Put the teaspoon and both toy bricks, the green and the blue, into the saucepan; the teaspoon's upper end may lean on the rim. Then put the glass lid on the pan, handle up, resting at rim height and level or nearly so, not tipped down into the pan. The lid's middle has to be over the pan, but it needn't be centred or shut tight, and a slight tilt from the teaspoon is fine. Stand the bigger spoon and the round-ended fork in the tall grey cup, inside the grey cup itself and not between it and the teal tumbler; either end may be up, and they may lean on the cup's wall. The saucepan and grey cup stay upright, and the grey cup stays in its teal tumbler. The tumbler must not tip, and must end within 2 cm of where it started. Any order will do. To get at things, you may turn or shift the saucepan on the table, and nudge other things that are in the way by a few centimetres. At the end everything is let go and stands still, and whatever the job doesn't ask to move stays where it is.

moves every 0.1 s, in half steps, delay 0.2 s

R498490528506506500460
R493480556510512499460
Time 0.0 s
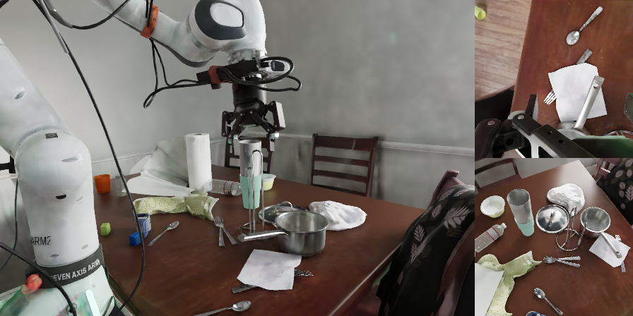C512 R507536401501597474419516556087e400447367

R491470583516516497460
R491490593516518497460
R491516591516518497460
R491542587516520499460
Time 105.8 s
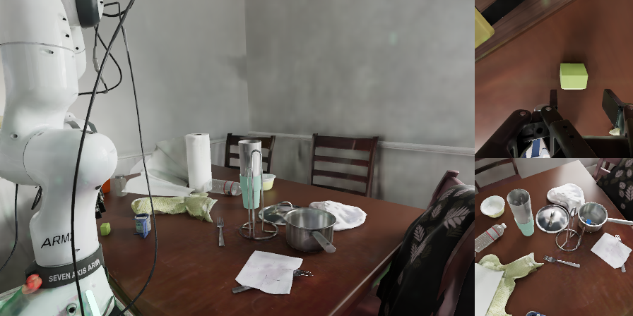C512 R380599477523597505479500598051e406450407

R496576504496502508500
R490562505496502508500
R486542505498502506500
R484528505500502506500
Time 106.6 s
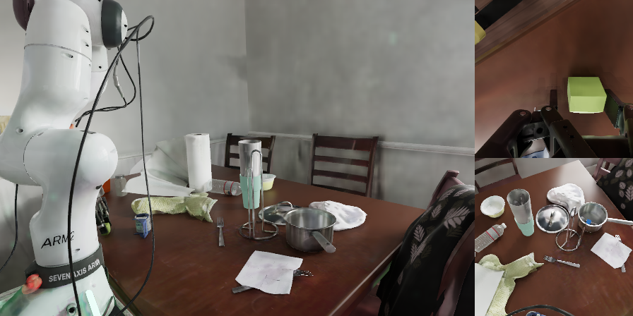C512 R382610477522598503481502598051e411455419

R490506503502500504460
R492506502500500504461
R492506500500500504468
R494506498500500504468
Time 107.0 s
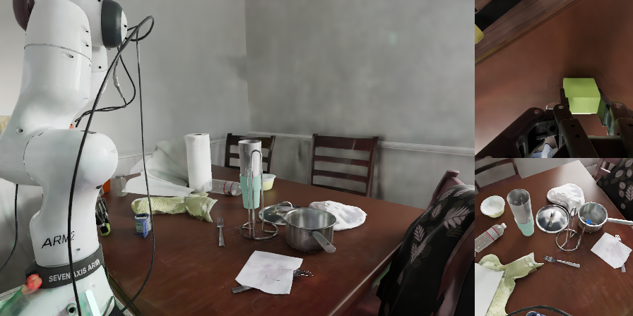C512 R381610478522598504480501598032e411455419

R494506498500500504468
R494506496
R496506496
R496506496
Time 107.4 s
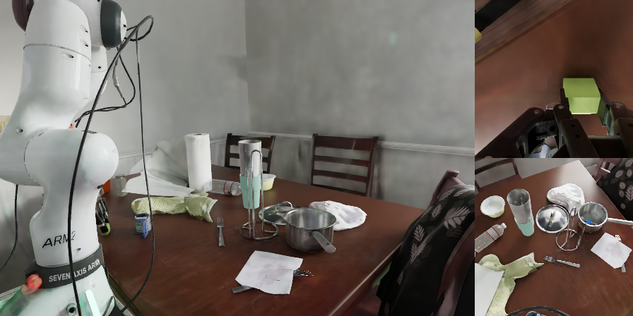C512 R381610478521598504480500598032e410455418

R496506496
R496482496
R496458494
R496410494
R502366496
R514382493502494494490
R529414484503494490490
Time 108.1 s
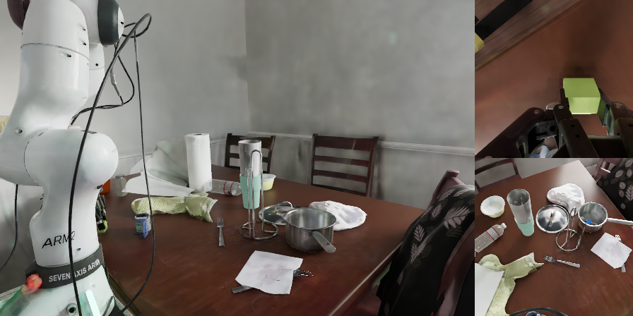C512 R377604480516599502483501599032e409452413

R533456474501496490490
R530484470498496492490
R524496472494498494490
R519498479494498496490
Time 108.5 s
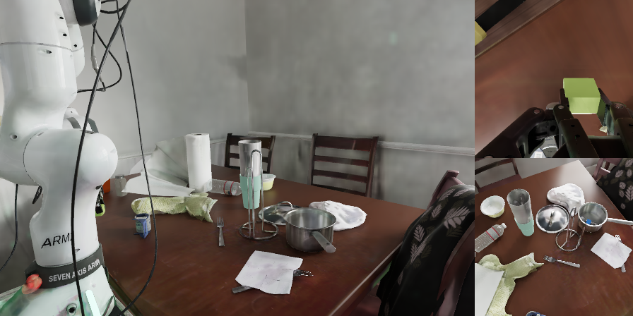C512 R378593480518598506481498598032e404448401

R515494485
R510492491
R506492496
R502496498
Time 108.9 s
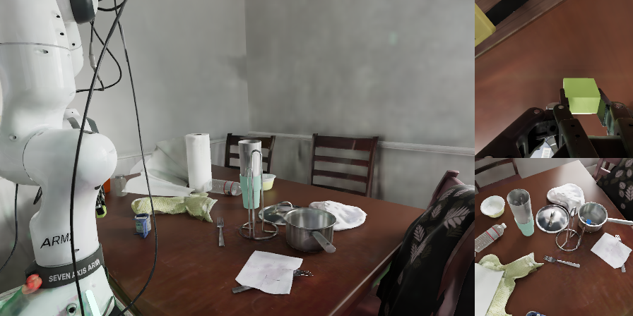C512 R380594478519598503481501598032e404448399

hold
hold
hold
hold
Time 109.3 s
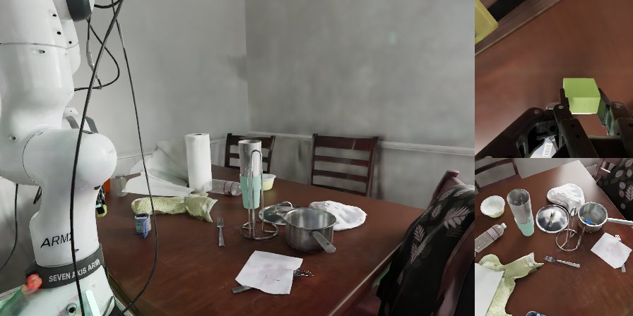C512 R381593477520598504480500598032e403447397

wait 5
R532470504500492500490
R568438506498484500490
R607410508498476498490
R633390508502470496490
R640386504502466496490
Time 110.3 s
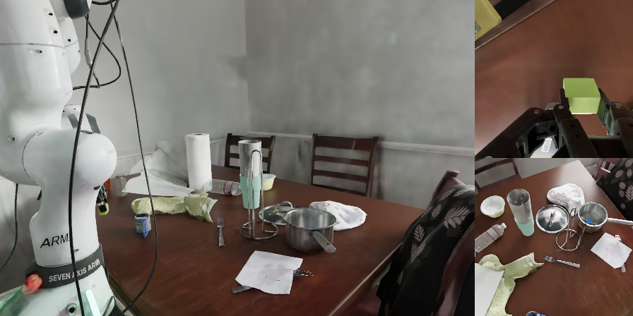C512 R387589479518598501475503597032e402447392

R636388496502464496490
R630390492500462498490
R624394491500460500490
R620396491498458500490
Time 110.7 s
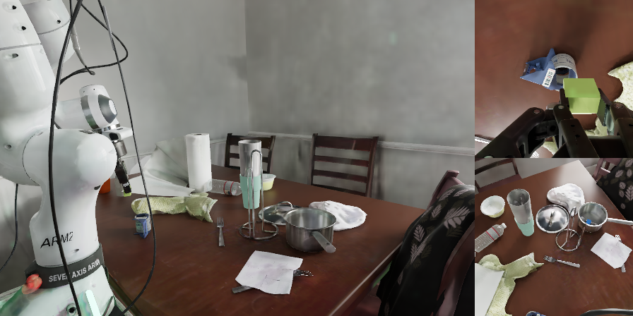C512 R411571481519598504457504590032e400446376

R616396491498456502490
R614394493498454502490
R612390497496452502490
R614388499496450500490
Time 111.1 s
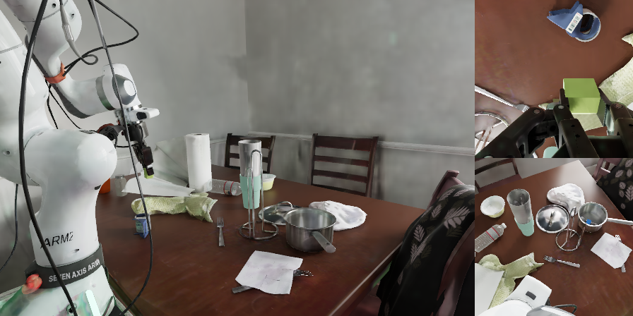C512 R428559480517598507441505581032e401447367

R616388499496446500490
R620394497496444498490
R624400495494444498490
R614418493494448498490
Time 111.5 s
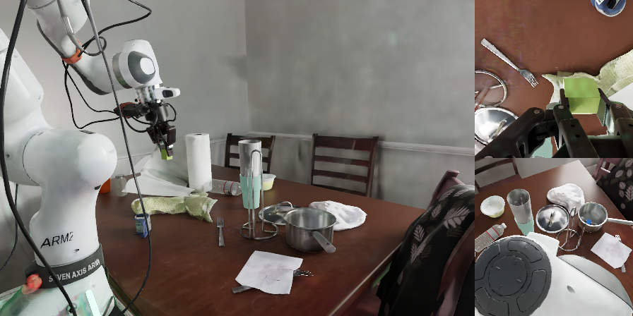C512 R445543480513599510422504563032e403448361

R604432492494452498490
R596448490496456498490
R594458490496458498490
R598468490494460498490
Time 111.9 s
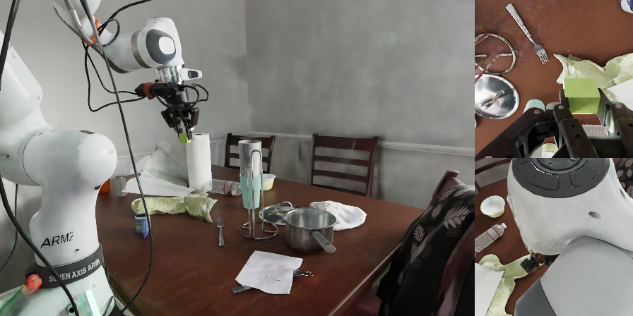C512 R460531477510599513409504541032e406448360

R601476488494460498490
R602480490494462496490
R603488488494464498490
R605494486494464498490
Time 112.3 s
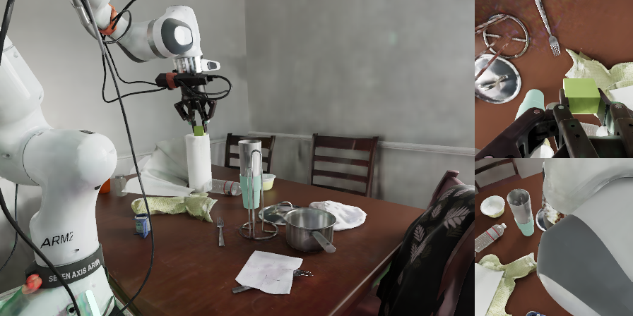C512 R473527474507599514403504523032e409447360

R603500484494466498490
R603506484496468498490
R601510486496470498490
R597512486496470500490
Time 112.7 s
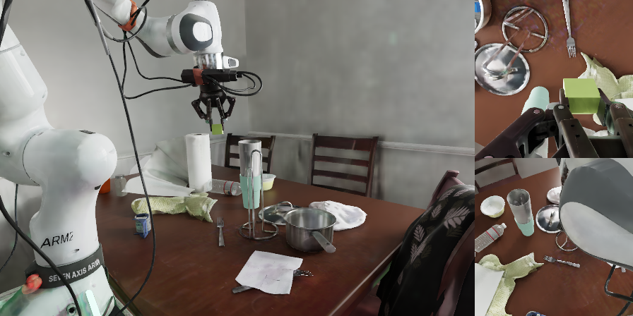C512 R487527470506599514400505506032e413447364

R597516488496472500490
R599520488496472500490
R599522488498472500490
R601528488498472500490
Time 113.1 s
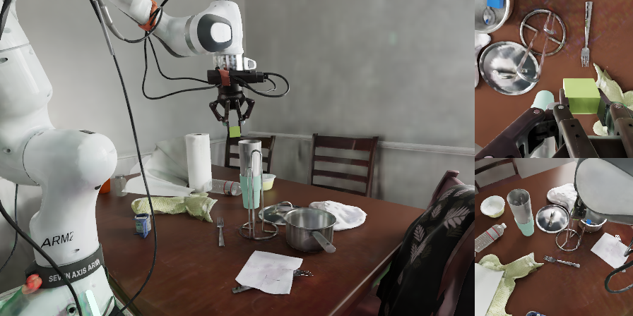C512 R500529465503599514400505491032e417446369

R601532488498472500490
R601532488498474498490
R604538490496472498490
R604540490496472496490
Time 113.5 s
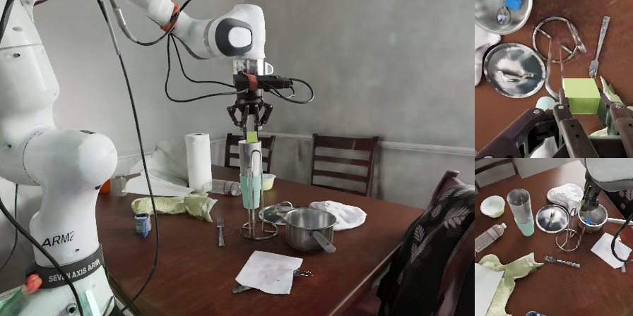C512 R512534461499599514403503477032e422446376

R604542490496472496490
R603548488496470496490
R603550484496468496490
R603552482494468496490
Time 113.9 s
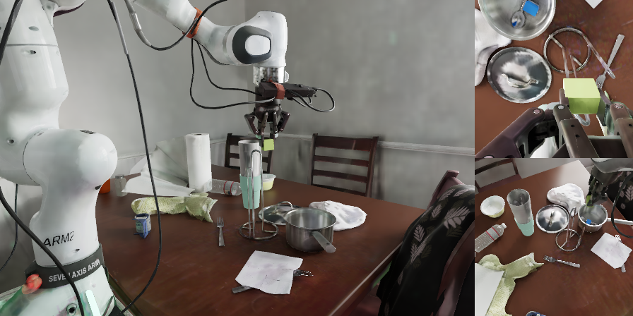C512 R523540458496599515407502463032e427447386

R601558478494466494490
R597562478492464496490
R591562479492464496490
R587566481492462498490
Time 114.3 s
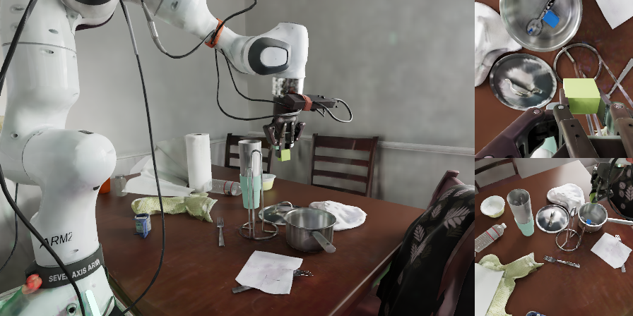C512 R535549455495599514415503448032e433450398

R583570481494458498490
R577576485494456498490
R571580486494454498490
R563584488494450498490
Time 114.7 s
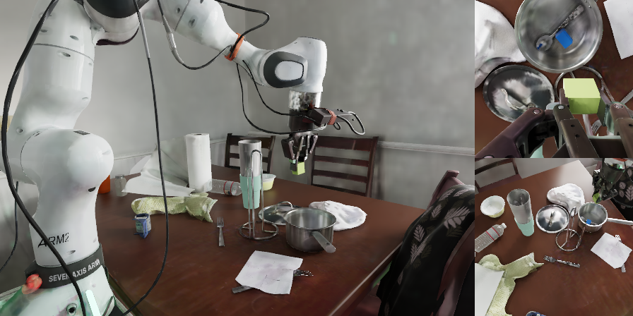C512 R545560451493599511429502430032e442456408

R560588490494448498490
R552590495494446498490
R546592497496446498490
R540584500496450498490
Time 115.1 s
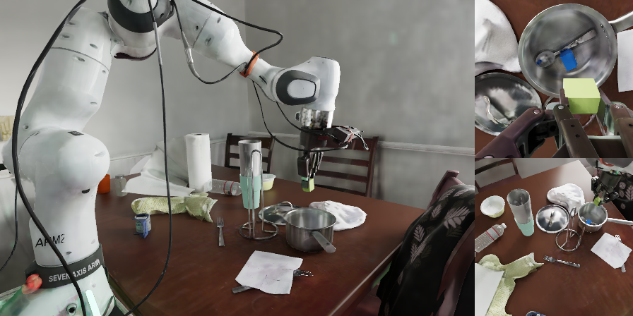C512 R550572448490599507447501415032e449462414

R538574502498456496490
R536568504498472494490
R532564504500484494490
R528568504500492494490e536530504
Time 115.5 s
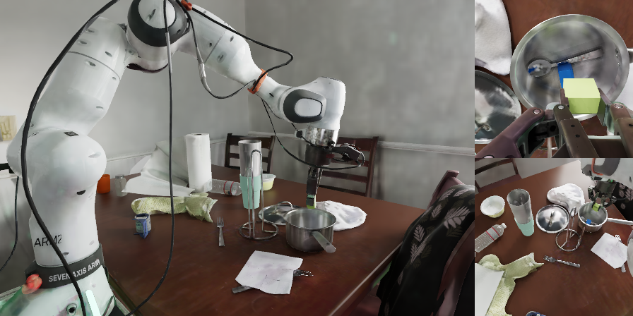C512 R551584448487599503468499405032e455468418

R526570504500496494490e536530500
R526554500500498494490
R526548494498498494490
R524540495498498494490
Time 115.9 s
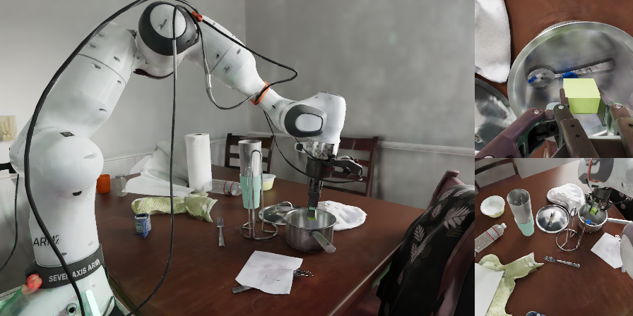C512 R552593449487599504470499405032e458472419

R524536499498498494490
R522534499498498494490e523516491
R522528501498498494490e523512487
R524526499498500494490
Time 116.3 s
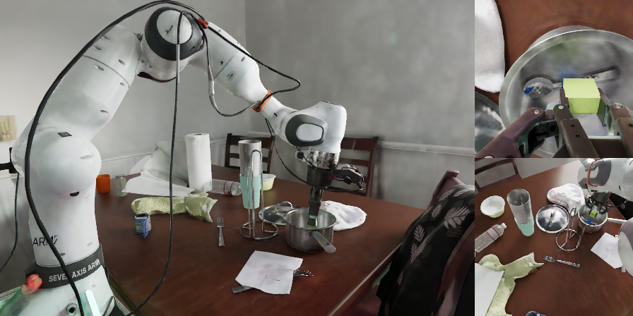C512 R552598448487599503471499404032e461474419

R524522497498502494490
R524522497498502492490
R522522499496502492490
R520522499496502494490
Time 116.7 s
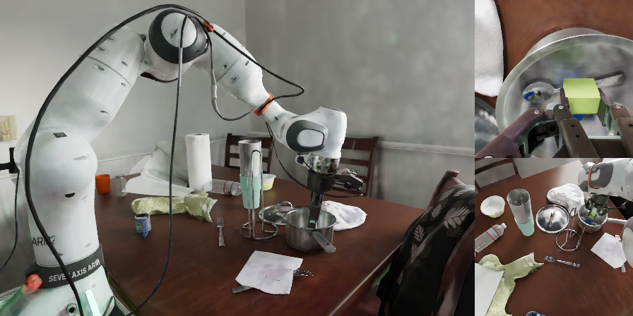C512 R552602448487599504472500404032e463475417

R518520497496502494490e517510489
R520514497496502494490e517508487
R522510497498502494490
R522504497498504494514
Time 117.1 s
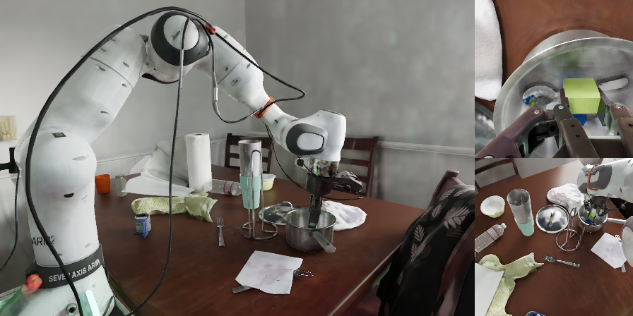C512 R552604449487599504472500404032e464476417

R520502497498504494511
R520502499496502494511
R514502499496502494506
R510504501
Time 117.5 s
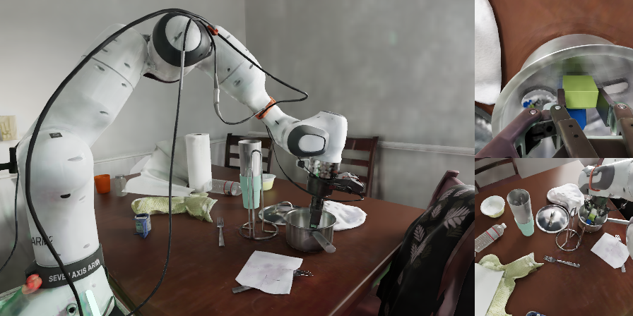C512 R554604448488599503471500404043e465476416

R506504500
R504506498
R502504498
hold
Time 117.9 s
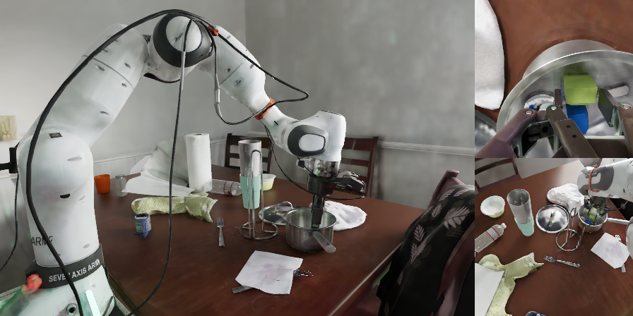C512 R555604448490599502471499404043e465476416

hold
hold
hold
hold
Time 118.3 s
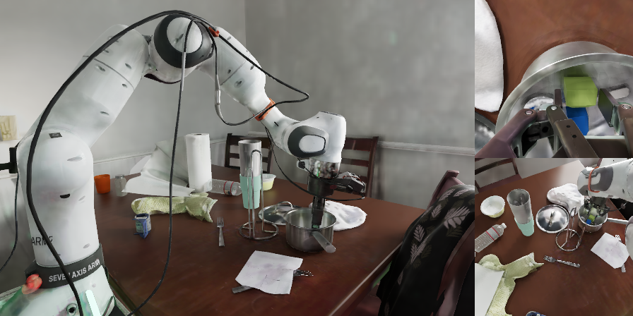C512 R555604448490599502471499404043e465476416

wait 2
R500450498
R500400498
R491360523500492504500
R477334543502484508500
R466360568503480510500e469460482
R461398580501476510500e482480493
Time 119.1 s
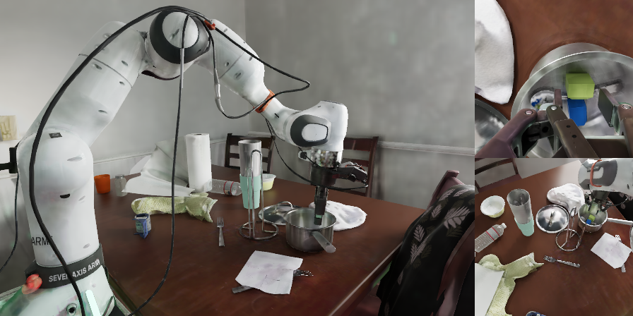C512 R557591451490600502474500404043e463473414

R457438585499476512500
R459474587499478512493
R465496586499480512493
R469508588499480510493
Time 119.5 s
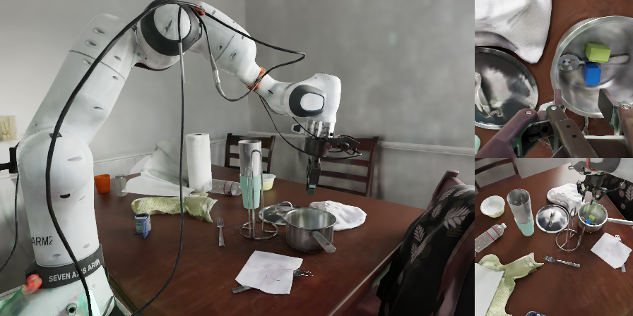C512 R552577464487599502485500401043e460470414

R473522590499478510500
R473532592498478508500
R475536590498476508500
R475540590498474508500e534566536
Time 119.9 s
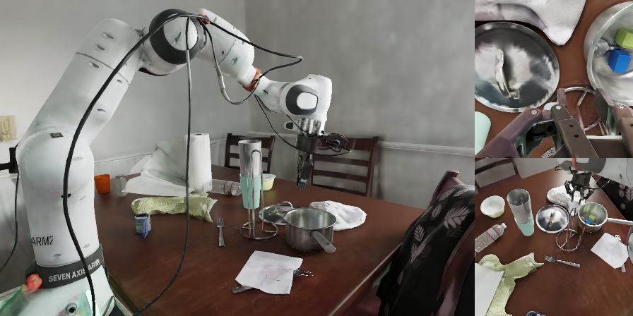C512 R548579479484599501495500400036e462475419

R477540586499472510500e536570534
R483536579499474510500
R490528561500480508500
R493524551500484508500
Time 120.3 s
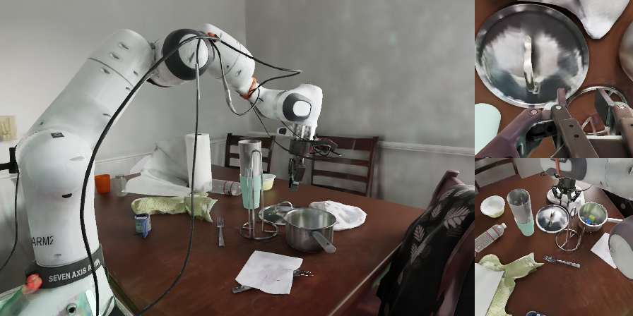C512 R544584490482598498505499400036e464481423

R492520541500486506500
R490516537500488506500
R488514533500490506500
R486512531498490506500e516534507
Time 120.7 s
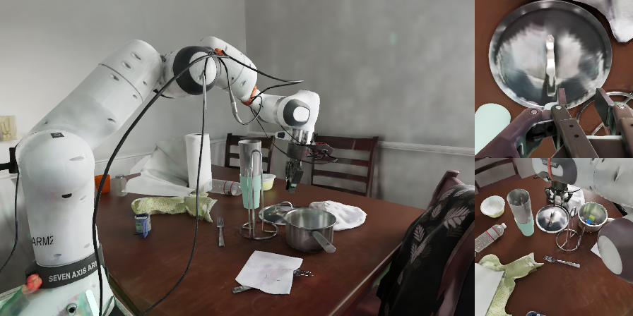C512 R544588496481598498509499400036e467488426

R486510527498490504500e514530505
R487508525500492504500
R487508523500496506500
R487506521500496506500
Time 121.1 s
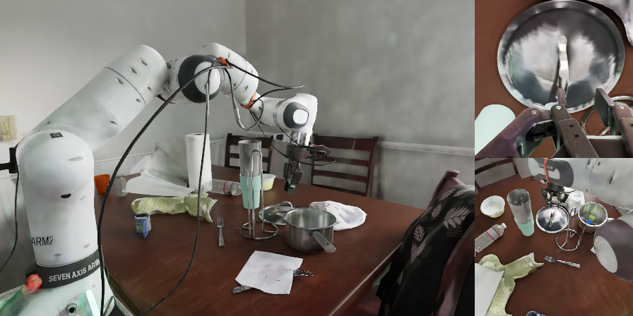C512 R543590500481598497513499401036e468492427

R487504517498496506500
R489502513498498506500
R488500509
R488500507
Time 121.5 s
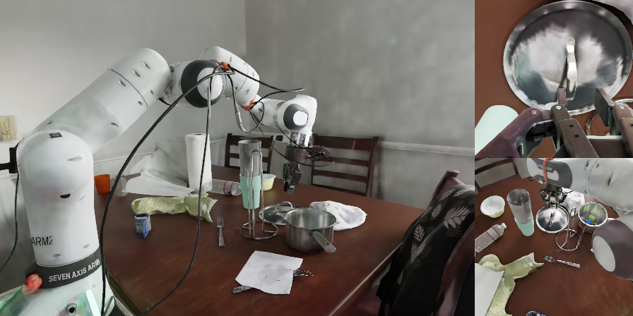C512 R544591502481598497514500401036e469494428

R486500505
R486498505
R488498505
R492500504
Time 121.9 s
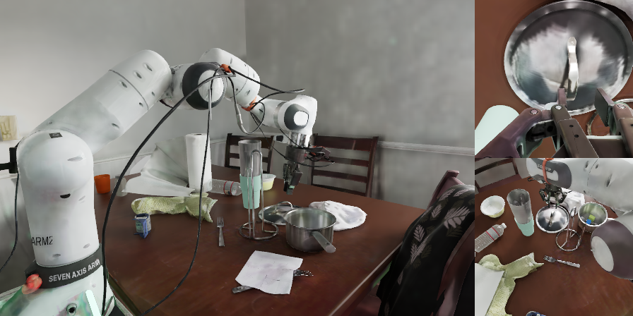C512 R543591502480598497514499401036e470495428

R496500502
hold
hold
hold
